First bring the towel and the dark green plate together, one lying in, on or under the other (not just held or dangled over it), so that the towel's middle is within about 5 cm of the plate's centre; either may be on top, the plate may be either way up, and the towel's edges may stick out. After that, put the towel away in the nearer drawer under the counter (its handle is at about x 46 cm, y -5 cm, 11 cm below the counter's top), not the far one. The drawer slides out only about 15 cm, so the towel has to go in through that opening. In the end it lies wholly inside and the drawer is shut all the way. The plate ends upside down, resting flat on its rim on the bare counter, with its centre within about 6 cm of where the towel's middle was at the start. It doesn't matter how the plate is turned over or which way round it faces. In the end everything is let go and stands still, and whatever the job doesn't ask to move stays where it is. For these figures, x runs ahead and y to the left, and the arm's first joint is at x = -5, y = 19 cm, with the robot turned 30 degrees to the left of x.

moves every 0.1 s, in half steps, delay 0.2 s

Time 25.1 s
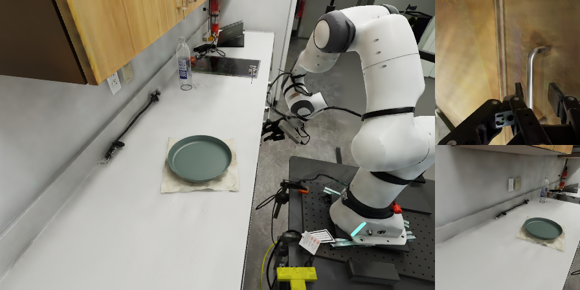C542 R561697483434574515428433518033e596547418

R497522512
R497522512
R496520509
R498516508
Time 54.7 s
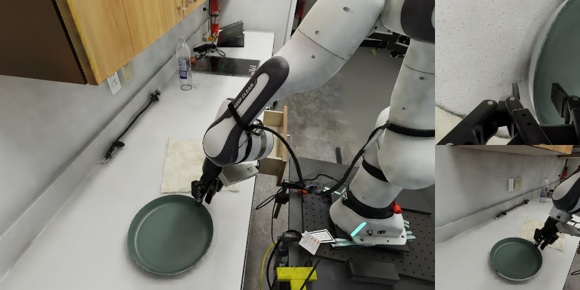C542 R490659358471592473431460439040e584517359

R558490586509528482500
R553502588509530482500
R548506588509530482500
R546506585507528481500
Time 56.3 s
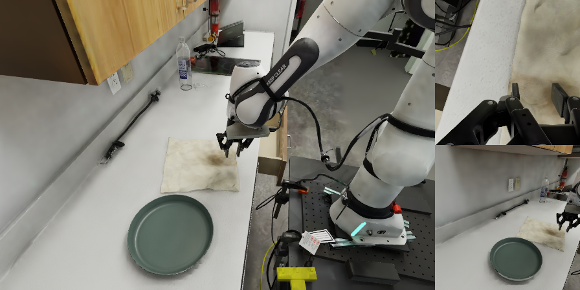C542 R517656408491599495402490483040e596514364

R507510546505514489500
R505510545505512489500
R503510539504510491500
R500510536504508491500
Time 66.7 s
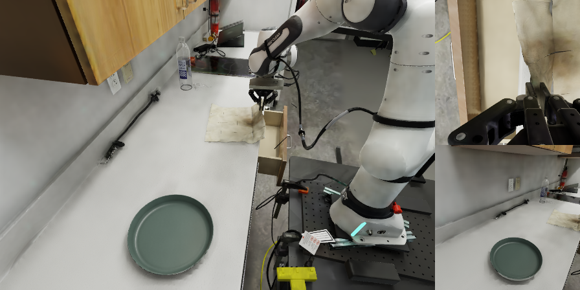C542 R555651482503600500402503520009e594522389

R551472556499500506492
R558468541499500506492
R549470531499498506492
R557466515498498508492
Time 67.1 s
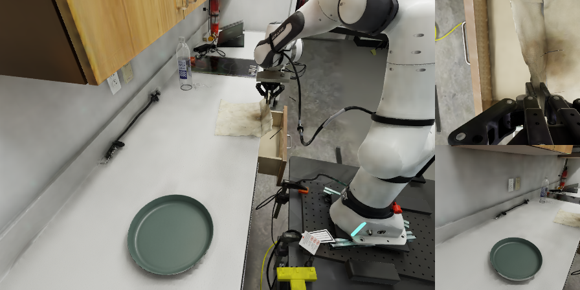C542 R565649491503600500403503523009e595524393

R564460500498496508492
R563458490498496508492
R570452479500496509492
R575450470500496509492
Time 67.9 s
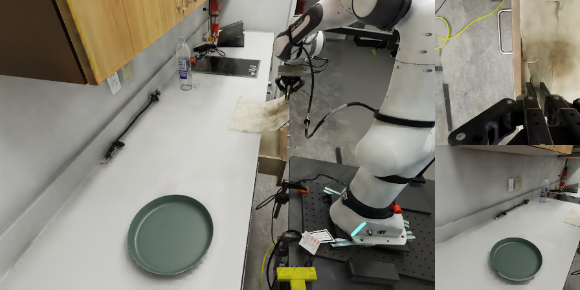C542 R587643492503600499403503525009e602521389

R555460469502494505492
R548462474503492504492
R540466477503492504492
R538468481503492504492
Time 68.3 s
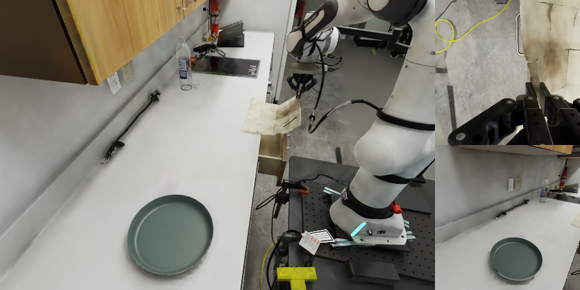C542 R597640488502600499403502525009e607518384

R535470484501492503492
R531470486501494503492
R526472488503494504492
R523472489504492502492
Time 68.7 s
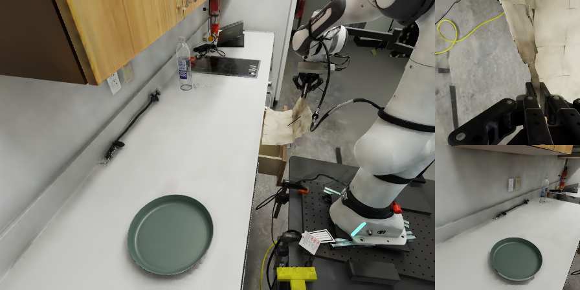C542 R603638486501600498403502525009e609516382

R523472489504492502492
R523472489504492502492
R520472492503494504492
R516474494503494504492
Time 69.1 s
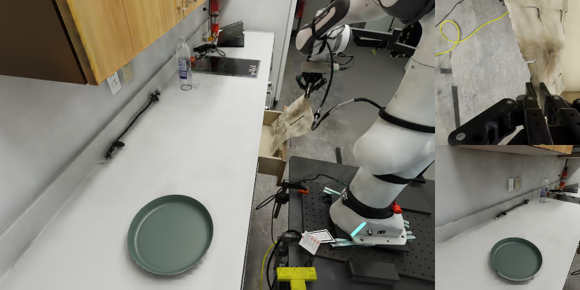C542 R606637485502600498403502525009e610516380

R512476495503492504492
R506478496503492504492
R504478495503492504492
R504478497503494504492
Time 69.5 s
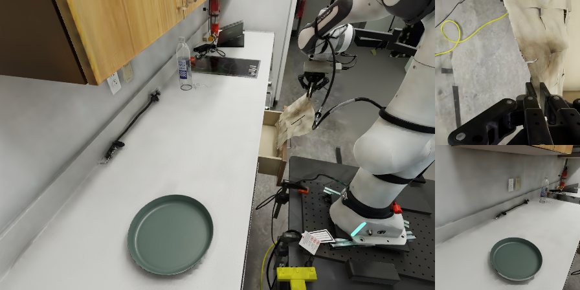C542 R607637484501600498403502525009e611515379

R504478497503494504492
R504480497504494502492
R502486496
R500494496
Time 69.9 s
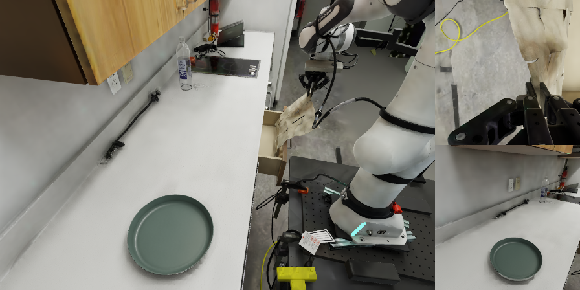C542 R608635484501600499403501523009e611515378

hold
hold
R498504504
R500504504
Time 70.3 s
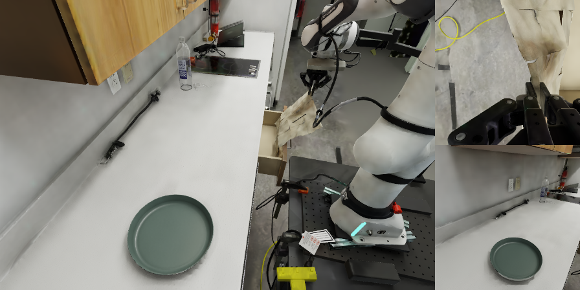C542 R608634483500600500402500522009e612514376

R499502506
R499502506
R500502504
R502502505
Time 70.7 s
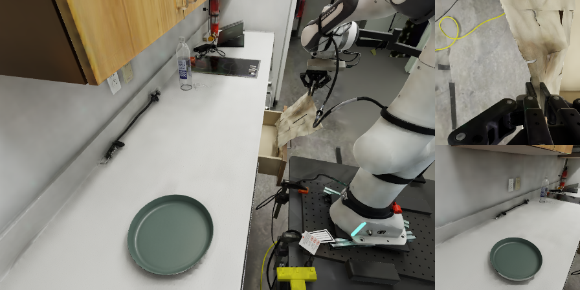C542 R608634483500600500402500521009e612514376

R502502505
R502502505
R499502506
R499502506
R499502506
R499502506
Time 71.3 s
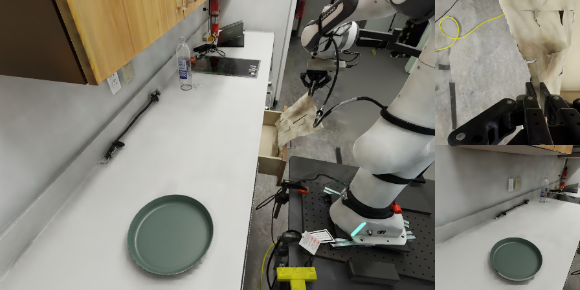C542 R608634483500600500402500521009e612514376

R500502504
R498500504
hold
hold
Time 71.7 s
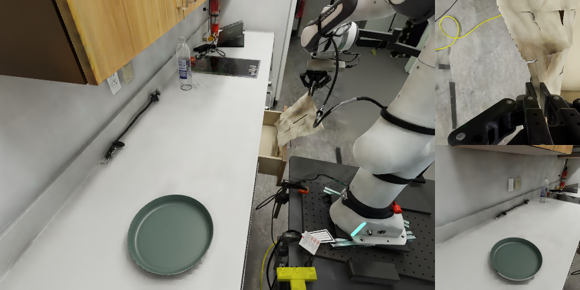C542 R608634484501600500402501521009e612515377

hold
hold
hold
hold
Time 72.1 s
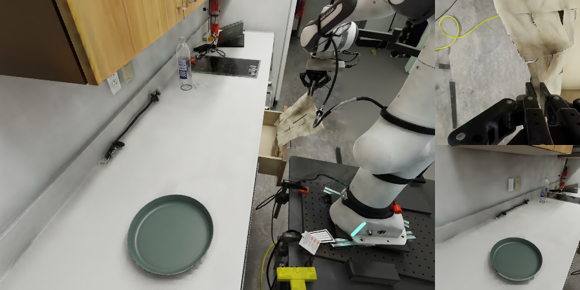C542 R608634484501600500402501522009e612515377

hold
R471506504500500504492
R442512510500500509492
R434514512500502509492
R417520515501502512492
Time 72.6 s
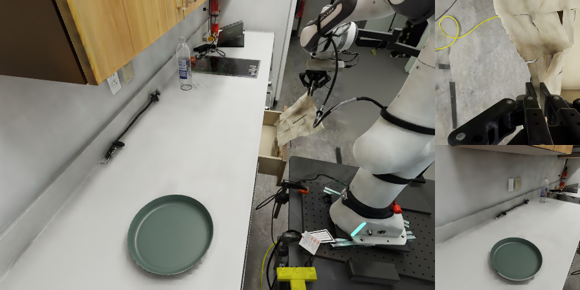C542 R607634484500600500402500522009e612515377

R411522519502502514492
R421520517502502514492
R420522519502502514492
R417526520502502514492
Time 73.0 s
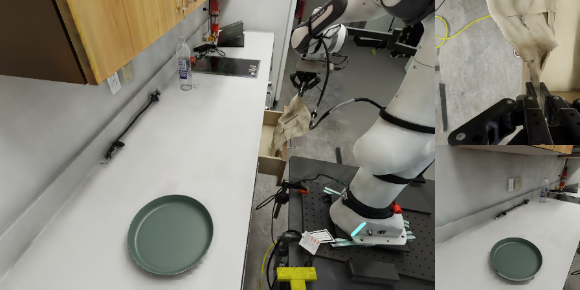C542 R596637486497600501402496521009e609516380

R429522517502502514492
R432538516502502514492
R434552517502502514492
R451544514501500512492
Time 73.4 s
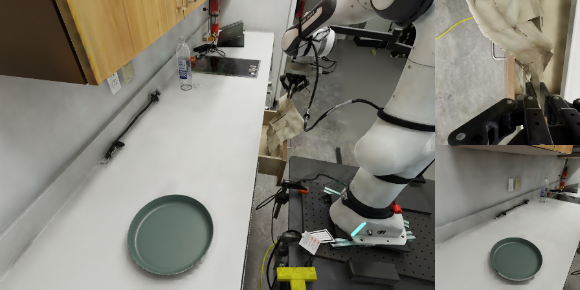C542 R585640488491600502403491522009e606517383

R458558513501498512492
R463570513501498512492
R472560511502498510492
R475572510502496510492
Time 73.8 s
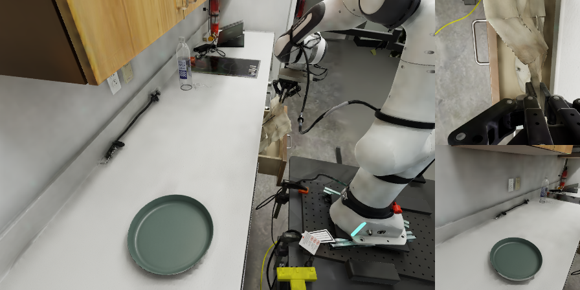C542 R577647489487599503404487523009e603520388

R477578511504496511492
R481570511504496511492
R487578509503496508492
R490584511503496508492
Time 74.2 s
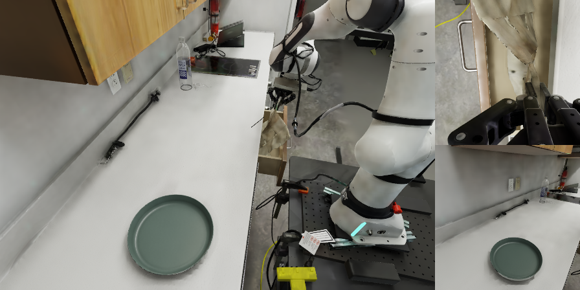C542 R573658489484599503404484524009e600524394

R493572510503496508492
R496578509503496508492
R499576511504498506492
R500572509502498505492
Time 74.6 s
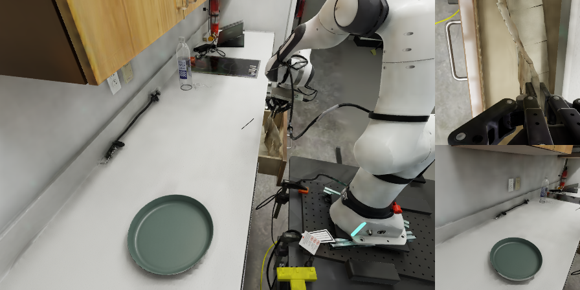C542 R571669489482598503404482523009e597528400

R500552509
R502544510502496505492
R502536510504496506492
R503534508505498504492
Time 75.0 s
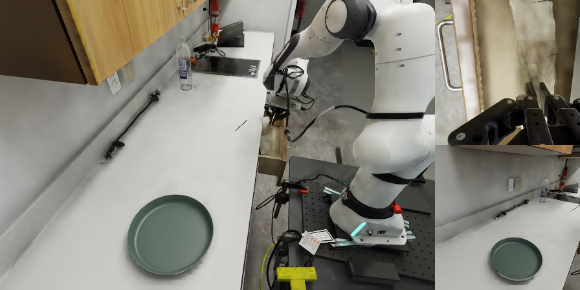C542 R571679489481598503405481523009e596534406

R504530506
R502528505
R502524505
R504522506503496504492
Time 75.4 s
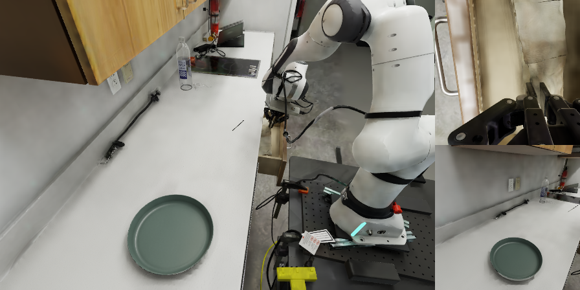C542 R571684490480598504405480523009e595536409

R505522504502496505492
R506520505
R506514505
R506508505
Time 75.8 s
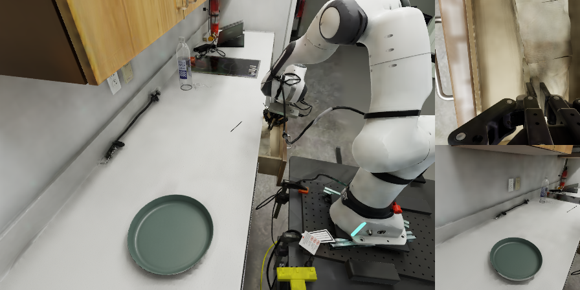C542 R571687490480598503405480523009e595538411

R505504504
R503502504
R503502504
hold
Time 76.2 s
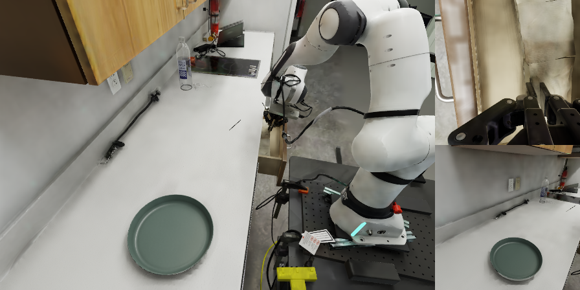C542 R571689490479598503405479523009e596539412

hold
hold
hold
hold
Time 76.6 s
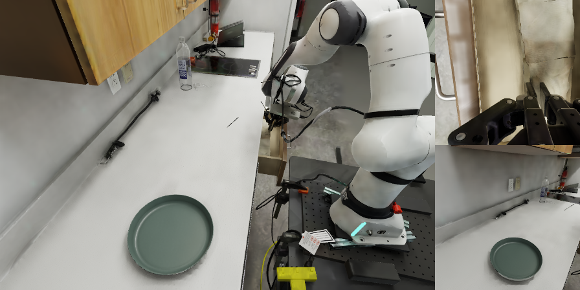C542 R572689491478597504405478522009e596540412

R500500500500502500522
R500498500500502500522
R500500500500500500521
R501500498500500500512
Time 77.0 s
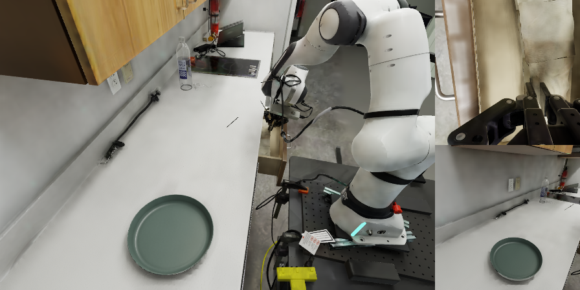C542 R571689491478597504405478521014e596540412

hold
hold
hold
hold
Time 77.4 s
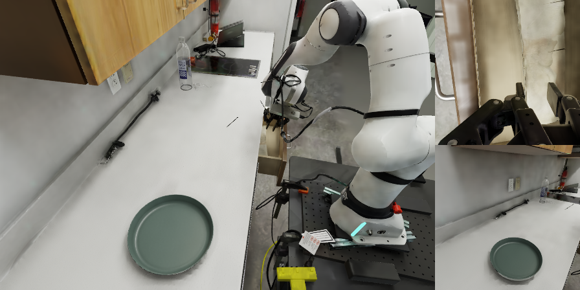C542 R571689491478597504405478522031e596540412

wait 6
R509462495501500503500
R518424495503500508500
R529392490503500512500
R536370480503500517500
R553390459501498521500
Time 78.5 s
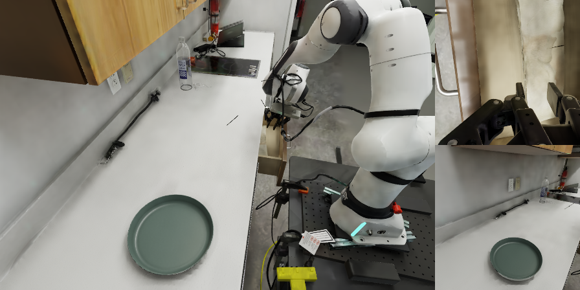C542 R573686492477597506405476522031e598538411

R567418441500498522500
R567450435501498521500
R573474433499498520500
R570484434501496521500
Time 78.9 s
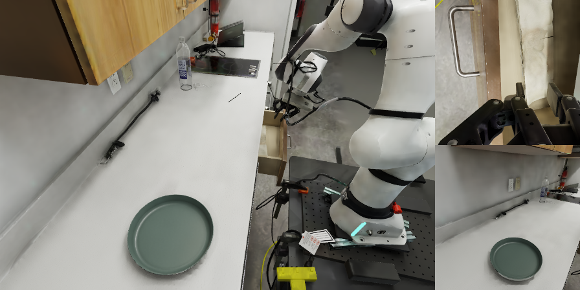C542 R581673491468594509408467522031e605530404

R572488435501496521500
R551486449501498516500
R552490452502498519500
R550494453502498519500
